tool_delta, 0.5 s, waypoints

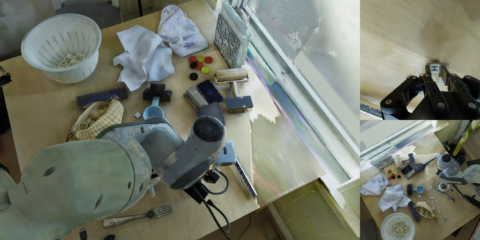R 65 884 257, 0 100 0, -77 -1 64, 27. Camera 897, 1 89 45, 100 -1 0

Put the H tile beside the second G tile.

R500500482500500500479
